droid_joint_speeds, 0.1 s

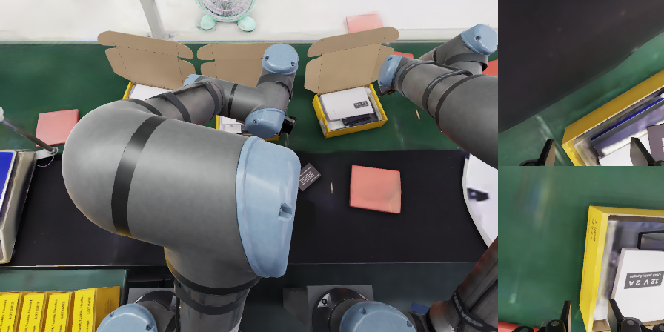R joints -105 -131 -92 -39 108 150, 663 -445 80, 20 27 -94, -30 93 20, 37. L joints -105 -121 -105 -44 90 -166, 533 -64 82, 0 0 -100, 50 87 0, 71. Camera 105 10 903, 35 -1 -94, -1 -100 1

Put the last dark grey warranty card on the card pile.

[0.00, 0.00, 0.00, 0.00, 0.00, 0.00, 0.58, 0.16, -0.07, 0.19, -0.11, 0.00, -0.09, 0.21]
